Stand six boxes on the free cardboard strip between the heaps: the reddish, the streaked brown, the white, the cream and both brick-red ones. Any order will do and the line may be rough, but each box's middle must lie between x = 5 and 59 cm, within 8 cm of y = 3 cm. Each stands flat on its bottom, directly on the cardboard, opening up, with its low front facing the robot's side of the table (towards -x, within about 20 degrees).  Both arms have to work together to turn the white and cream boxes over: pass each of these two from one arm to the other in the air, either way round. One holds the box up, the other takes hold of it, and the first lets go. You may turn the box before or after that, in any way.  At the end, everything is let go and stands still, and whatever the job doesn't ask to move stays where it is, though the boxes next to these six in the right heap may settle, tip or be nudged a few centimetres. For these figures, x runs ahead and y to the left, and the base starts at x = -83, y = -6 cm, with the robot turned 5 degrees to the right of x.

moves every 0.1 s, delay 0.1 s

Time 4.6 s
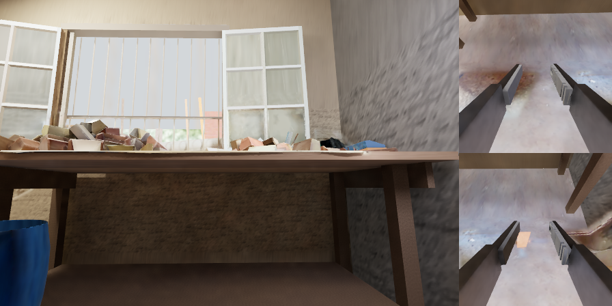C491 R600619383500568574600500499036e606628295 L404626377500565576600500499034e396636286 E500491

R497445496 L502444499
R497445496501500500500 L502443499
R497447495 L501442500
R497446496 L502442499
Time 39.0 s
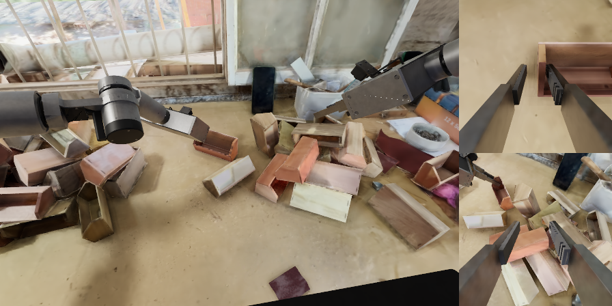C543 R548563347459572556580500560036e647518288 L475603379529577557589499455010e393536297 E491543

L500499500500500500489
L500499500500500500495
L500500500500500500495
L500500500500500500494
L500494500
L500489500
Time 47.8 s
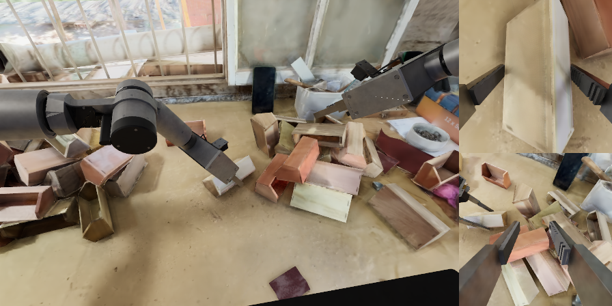C543 R548563347459572556580500560036e647518288 L499608343544586526565490424073e400534297 E491543

L500494500
L500490501
L500483500
L500477500
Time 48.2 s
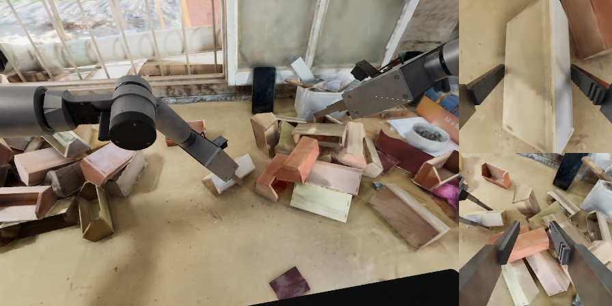C543 R547563347459572556580500560036e647518288 L499605343544586526565489425073e400533297 E491543

L500486500
L500496500
hold
hold
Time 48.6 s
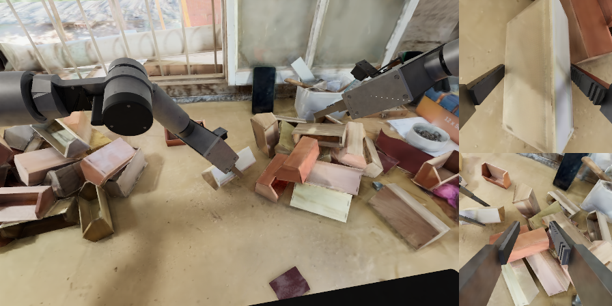C543 R547563347459572556580500560036e647518288 L499601343544586526565490425073e399531296 E491543

L500498500499499499490e499500500
L499494500496495496490e496501500
L498489500491489493490e492502500
L497483500487484490490e489502500
L496478499483480488490e486503499
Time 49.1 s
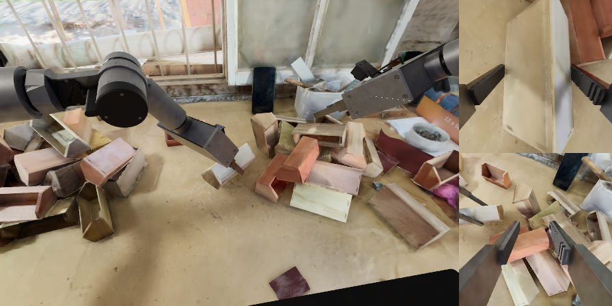C543 R547563347459572556580500560036e647518288 L499596343550584521575471441073e396532296 E491543

L494473499480477485490e483504499
L493469498477476483490e480505498
L492465497474475483490e480505497
L491460497472475482490e480506497
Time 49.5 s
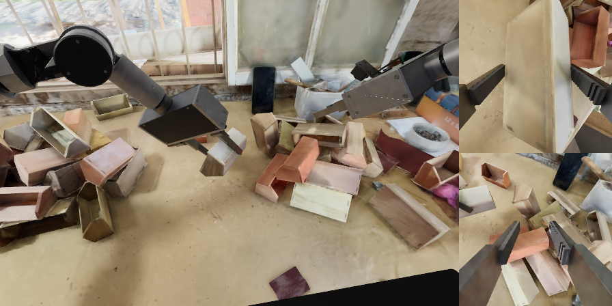C543 R547563347459572556580500560036e647518288 L496582342563577512578438487073e388534295 E491543

L490457496471476481490e479507496
L488455496470477482490e478507495
L487454496470480482490e480506495
L485454495470483482490e480507494
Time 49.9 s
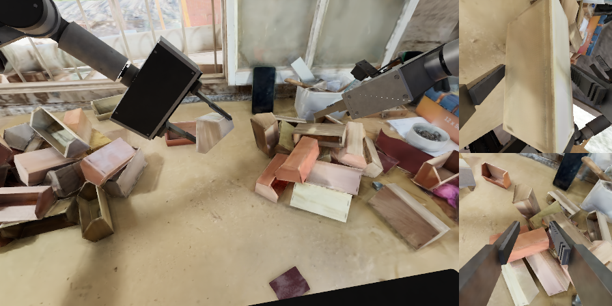C543 R548563347459572556580500560036e647518288 L492565340577564505558427535073e380537294 E491543

L483454495472485484490e481507494
L484459495475488486490e484506495
L485464496479491488490e486505495
L486469497483493490490e489504496
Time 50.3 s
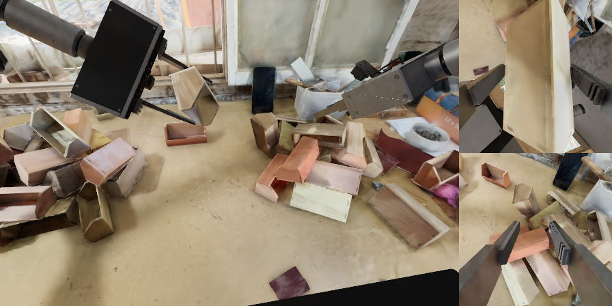C543 R547563347459572556580500560036e647518288 L485548338588547499534438571073e374539292 E491543

L489476497487495492490e491503497
L493486498492498495490e495502498
L497494500497499498490e499500499
L499498500
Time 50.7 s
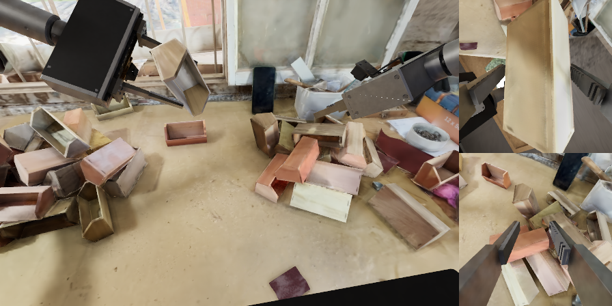C543 R548563347459572556580500560036e647518288 L482542337592540497526446580073e371540291 E491543

hold
hold
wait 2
R500500501501499499500e500499500
R499500504505497497500e498499502
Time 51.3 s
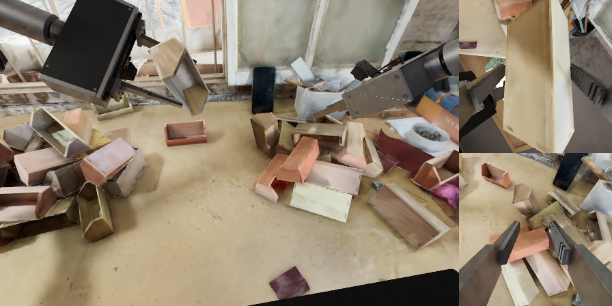C543 R547563347458572556580499560036e647518288 L481542337592540498526446580073e371540290 E491543

R496500508510494493500e496498505
R493499512514491490500e492497507
R490497514518488487500e490496509
R486494515521486485500e488496511
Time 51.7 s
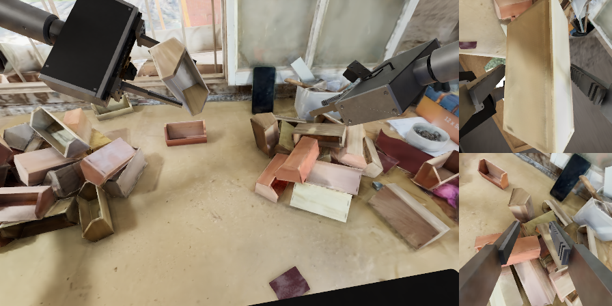C543 R545562352461565565570475567036e644517291 L481542337592540498526446580073e371540290 E491543

R480491515524483483500e486496513
R475488513527481481500e485497514
R469484508530480480500e483497514
R464480502531478481500e483497514
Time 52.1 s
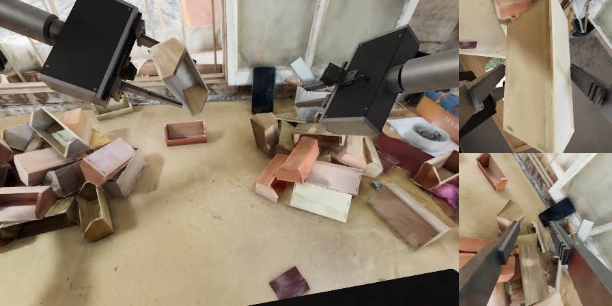C543 R533556358456545578533428561036e637516297 L481542337592540498526446580073e371540290 E491543

R459477496532477481500e483499514
R455475489533478482500e481499515
R452475480533478483500e480499515
R453474472533478485500e481500514
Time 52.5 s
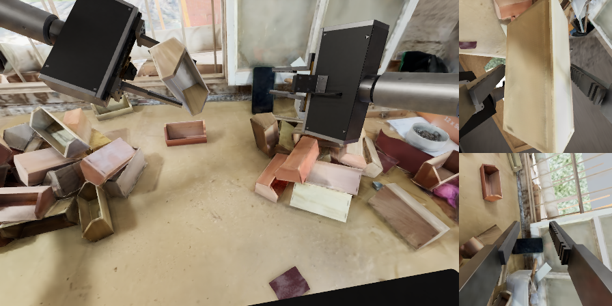C543 R514545352439520576495403522036e630516303 L481542337592540498526446580073e371540290 E491543

R454475466532479487500e482501513
R457476461531481489500e481501513
R462478458529483492500e483501511
R468481458526485494500e485502509
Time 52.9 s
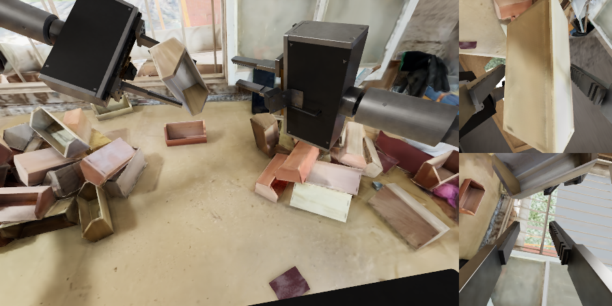C543 R496535336422500562480405474036e623516308 L481542337592540498526446580073e371540290 E491543

R474484461522487495500e488502508
R480487467518489497500e491502506
R487490475513492498500e493501504
R493494485507496499500e495500502
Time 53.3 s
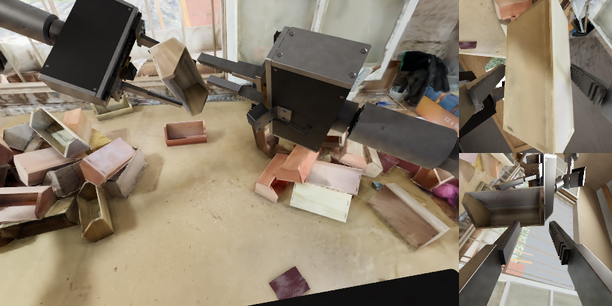C543 R489530324414491550481415452036e620517310 L481542337592540498526446580073e371540290 E491543

R497498494e497499501
R499499498
hold
hold
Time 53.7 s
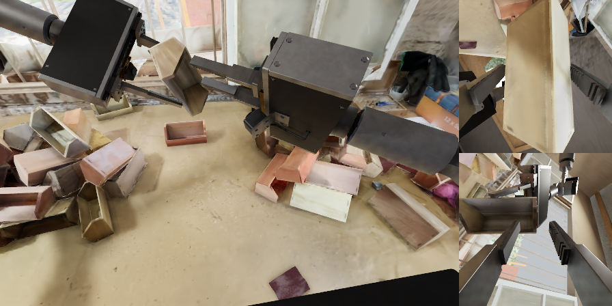C543 R488530322413490549482415450036e618517310 L481542337592540498526446580073e371540290 E491543

hold
R495499503500499498500
R490499506
R489498507500499498500
R490499506500498497500
R493499505
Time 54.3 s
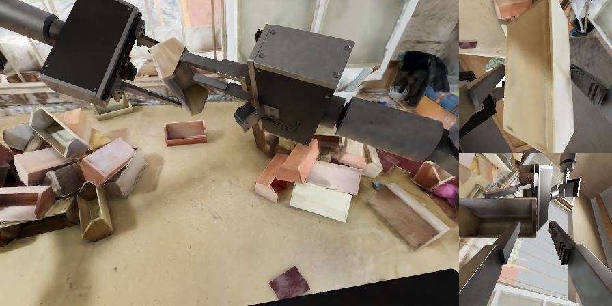C543 R484529325412493546480416450036e617516310 L481542337592540498526446580073e371540290 E491543

R493499504
R492499504499500499500
R493499504e495495499
R494499504
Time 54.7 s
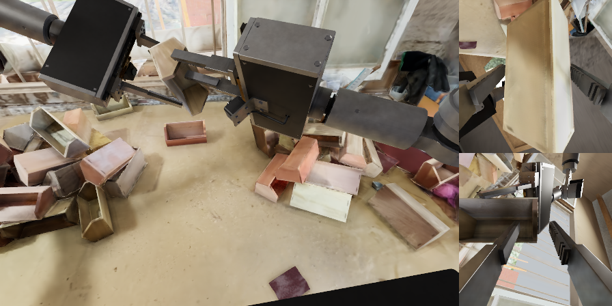C543 R481529327412495547479416450036e616515310 L481542337592540498526446580073e371540290 E491543

R494499503
R495499502
R495499502
R496499502500499499500
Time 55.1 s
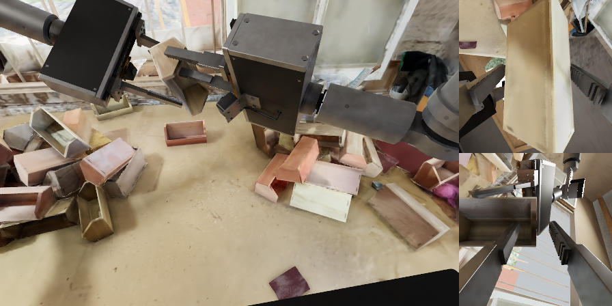C543 R479529328412494547479416450036e614514310 L481542337592540498526446580073e371540290 E491543

R497500502
R496500502
R496499502
R496499502
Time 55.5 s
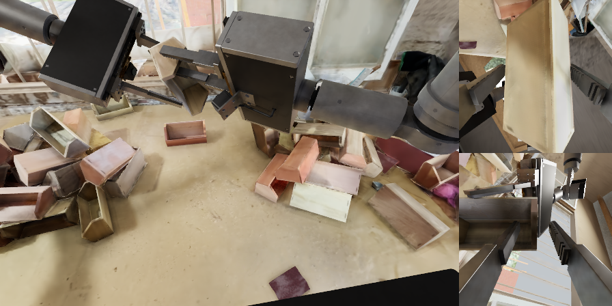C543 R477528329411495546479416450036e613514311 L481542337592540498526446580073e371540290 E491543

R496500502
R495500502
R495499502
R496499502
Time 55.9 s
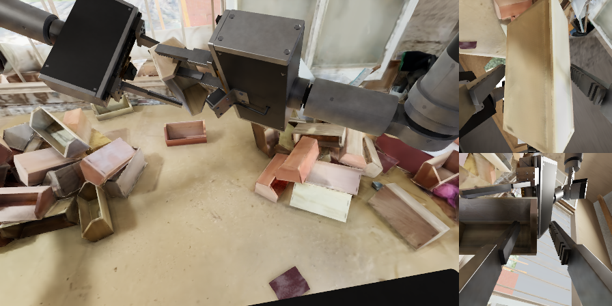C543 R476528330411495546479416450036e611514311 L481542337592540498526446580073e371540290 E491543

R496500502
R498500501500500500465
R499500500501500500465
R500499500501500500475
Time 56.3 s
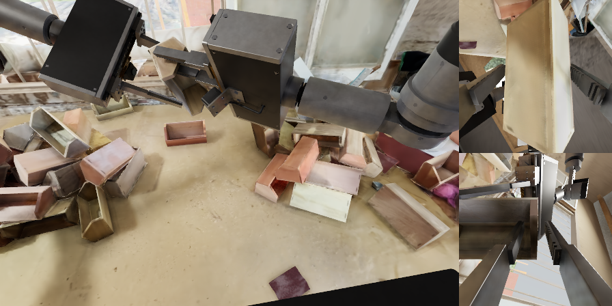C543 R475528330411495546479416450009e610514312 L481542337592540498526446580073e371540290 E491543

R500499499500500500488
R500499500500500500495
R500500500500500500495
R500500500500500500495
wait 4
L500499500500500500519
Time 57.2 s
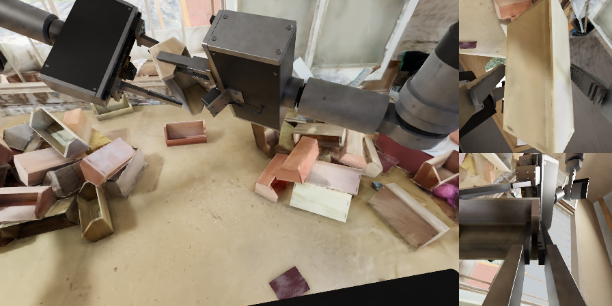C543 R475529330411495546479416450006e610515312 L481541337592540498526446580075e371540290 E491543

L500499500500500500519
L500500500500500500515
hold
hold
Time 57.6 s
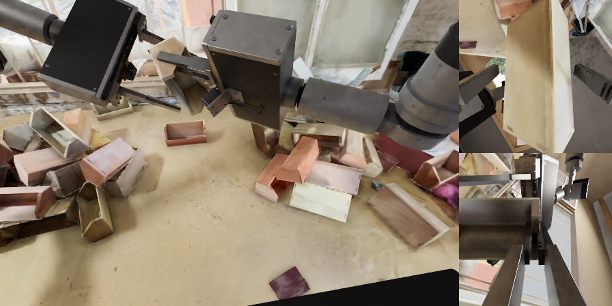C543 R475529330411495546479416450006e610515312 L481541337592540498526446580091e370540290 E491543

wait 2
L489494500
L478489500
L471486501
L471487501
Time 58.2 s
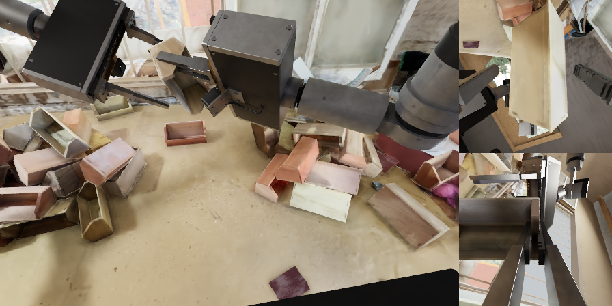C543 R475529330411495546479416450006e610515312 L474538338592540498526446580091e368539289 E491543

L481491501
L488475500
L488456500
L493469499
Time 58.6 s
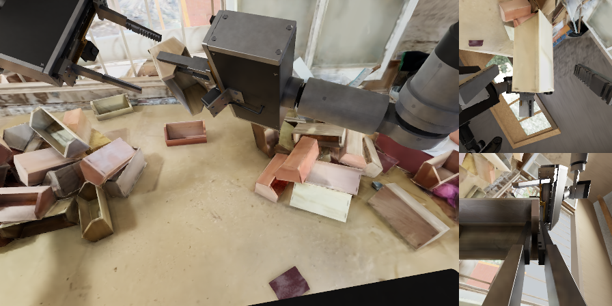C543 R475529330411495546479416450006e610515312 L466526338592539498525445580091e368535287 E491543

L499491498
hold
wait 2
R500500502499500500495e499499500
R499502507495502501495e497499501
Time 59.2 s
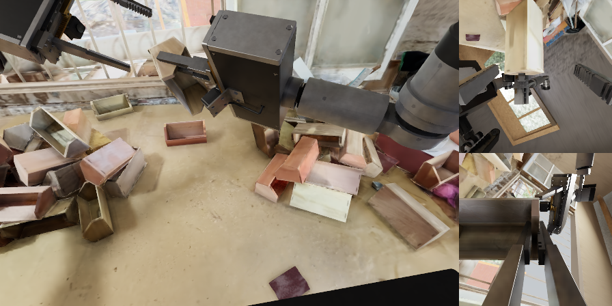C543 R475529330411495546479416450006e610515312 L466524338592539498525445580091e369532287 E491543

R497505514490504503495e492500503
R496509521486506504495e489500503
R496512527482508505495e486500504
R496516531478509506495e484501504
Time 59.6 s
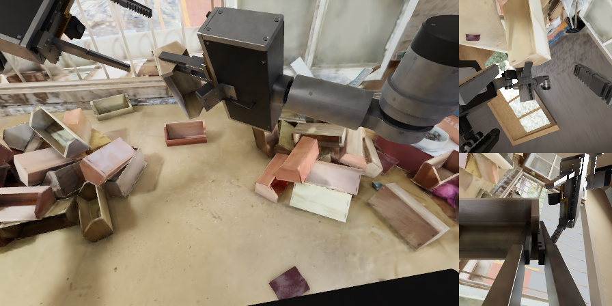C543 R473532339416500554481406470006e606515313 L466524338592539498525445580091e369532287 E491543

R496520534475511508495e481501505
R497524537473514510495e478502505
R498528537472515511495e476502505
R499531535471517512495e475503504
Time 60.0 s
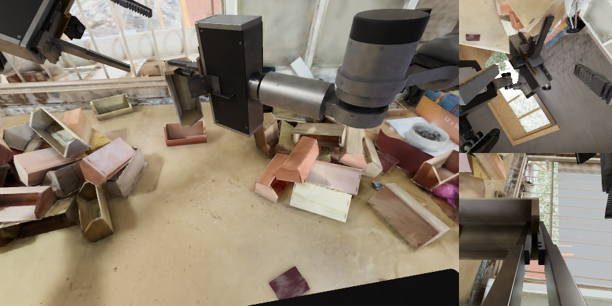C543 R472542355426512567495401513006e597516315 L466524338592539498525445580091e369532287 E491543

R500534533470519513495e473503503
R502537530470520514495e473504503
R504538527471521514495e473505502
R505539521472523515495e473505501
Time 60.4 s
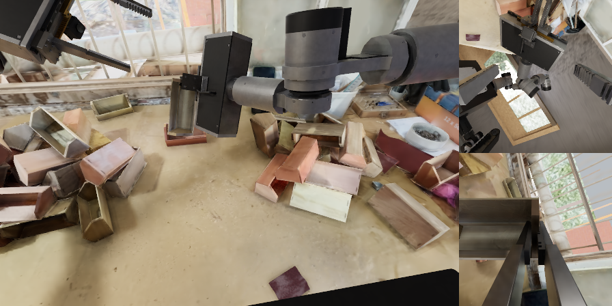C543 R473557369444531576525418552006e586518316 L466524338592539498525445580091e369532287 E491543

R506540516472525516495e471506500
R506540511474525515495e472506499
R507539507476525515495e473506498
R507537502478525514495e474506497
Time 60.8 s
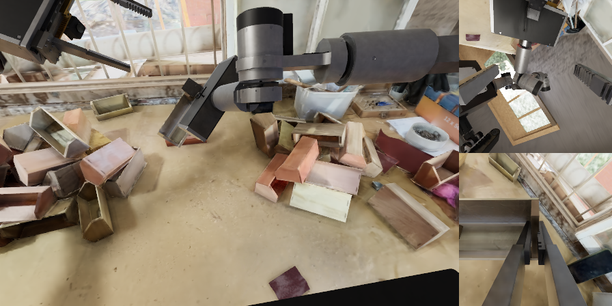C543 R476574374463551578564453561006e574520316 L466524338592539498525445580091e369532287 E491543

R506534498480525513495e475507496
R505531495482524513495e476507496
R505527492485523511495e479506496
R504524490486521510495e480506495
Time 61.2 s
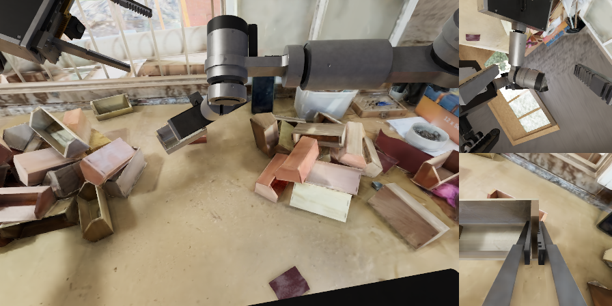C543 R479588373480566572590483541006e565523315 L466524338592539498525445580091e369532287 E491543

R502521489488518508495e484504495
R503517491491516507495e486504496
R502513491493513505495e489503497
R501509494494509504495e492502497
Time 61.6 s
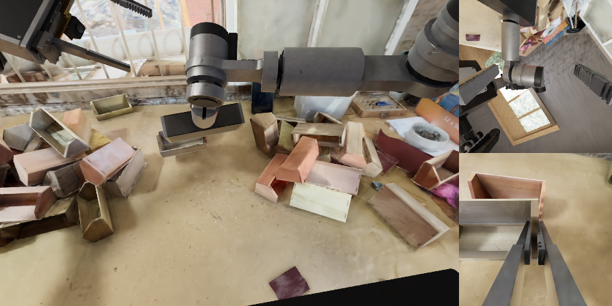C543 R480596369489575566598498520006e559525313 L466524338592539498525445580091e369532287 E491543

R500505496497505502495e496501498
R500501498e498501499
hold
hold
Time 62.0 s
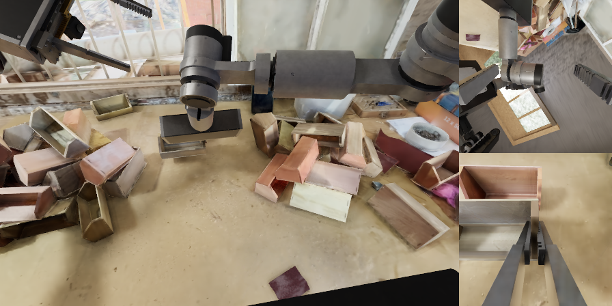C543 R481597368490576564599500515006e557526313 L466524338592539498525445580091e369532287 E491543

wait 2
R500504504
R500509508
R499511509
R499508507
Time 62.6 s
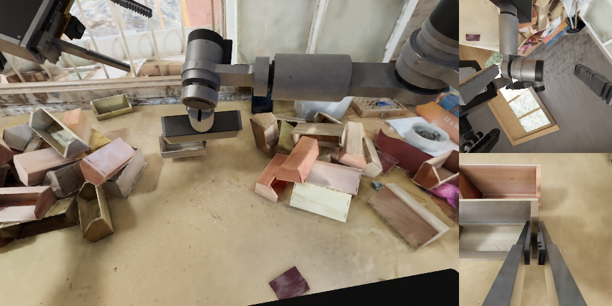C543 R481600370490576564599500515006e557528313 L466524338592539498525445580091e369532287 E491543

R499506503
R500507500
R500505500500500500521
R500501500500500500521
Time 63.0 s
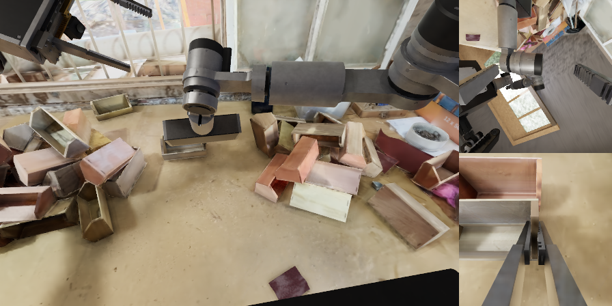C543 R480603371490576564599500515018e556529314 L466524338592539498525445580091e369532287 E491543

R500499500500500500514
hold
hold
hold
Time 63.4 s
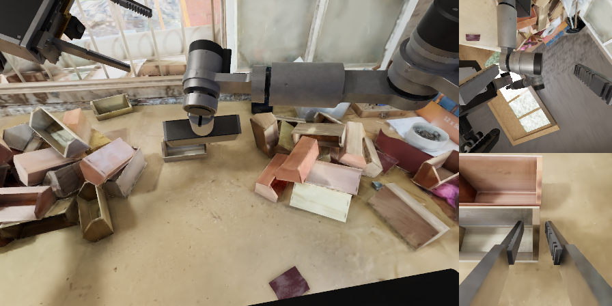C543 R480603371490576564599500515026e556529314 L466524338592539498525445580091e369532287 E491543

hold
R501494495
R501489491
R502478483
R504470476
R518465486500500500540
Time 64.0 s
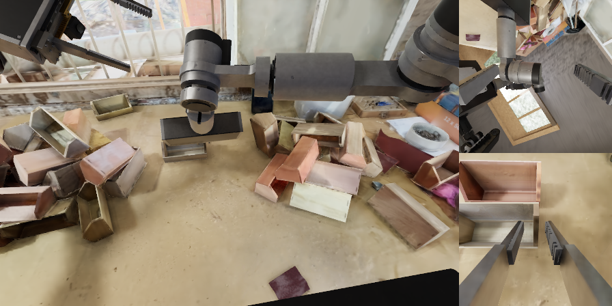C543 R481595364491576564599500515026e560524313 L466524338592539498525445580091e369532287 E491543

R531464497500500500540
R536463502500501501540
R536463501500500500527
R536463502500500500513
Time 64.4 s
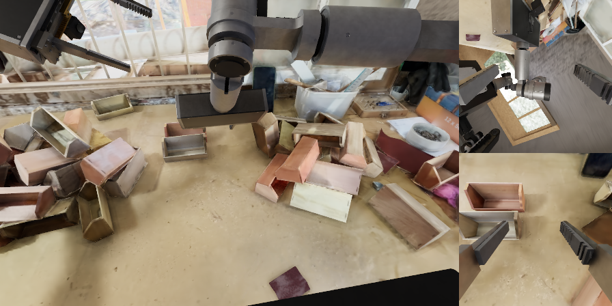C543 R495580363491577564599500515075e572514312 L466524338592539498525445580091e369532287 E491543

R536463501
R521478501
R506493501
hold
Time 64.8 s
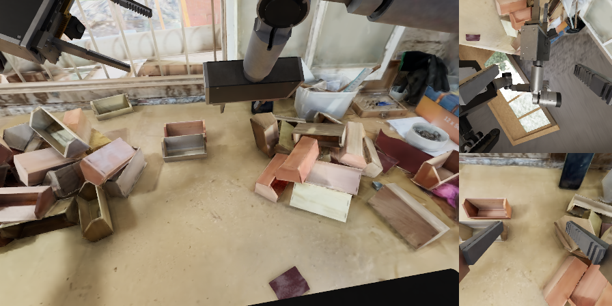C543 R505570364491576564599500514076e582509310 L466524338592539498525445580091e369532287 E491543

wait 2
R503500500500499499500e502499500
R510502500499495495500e509498500
R520504500499490491500e517498501
R527507500498486488500e525498501
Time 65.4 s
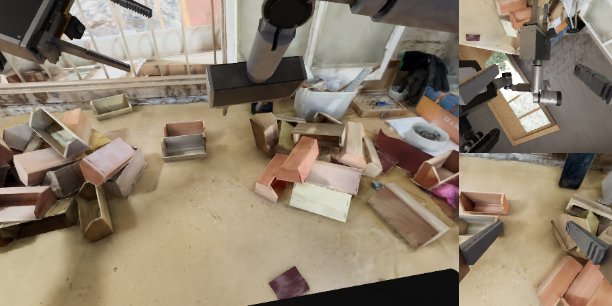C543 R508572363491578562597493523076e585509310 L466524338592539498525445580091e369532287 E491543

R531508499497484487500e528497499
R532508497496484487500e529498498
R529507497496485489500e526499498
R522506496497488492500e522499498
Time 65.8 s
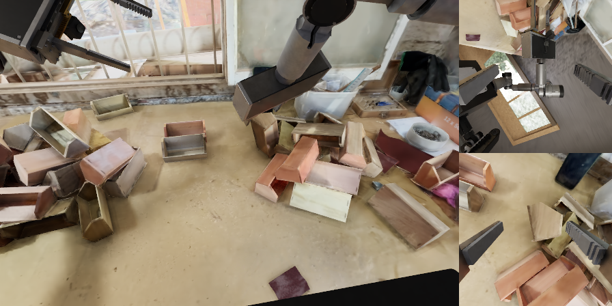C543 R521576362492583556586477546076e595508310 L466524338592539498525445580091e369532287 E491543

R514504497498493495500e513500499
R506501499499497498500e505500499
hold
hold
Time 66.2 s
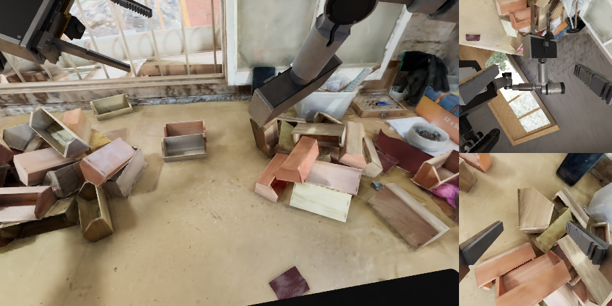C543 R525577361492584554581474552076e600508310 L466524338592539498525445580091e369532287 E491543

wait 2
R499505503501499500500
R499510506501498500500
R499511508500498499500
R500512508500498499500
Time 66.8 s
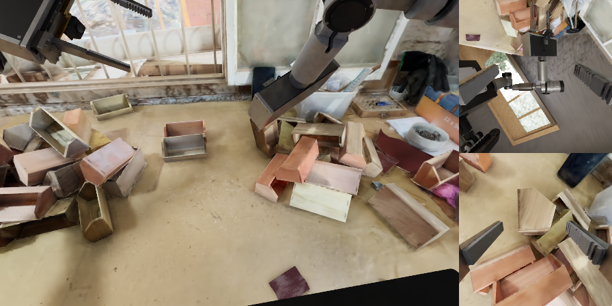C543 R524580363491584554580473554076e600509311 L466524338592539498525445580091e369532287 E491543

R500510506500498500500
R499510506
R499511507500499500500
R499512508
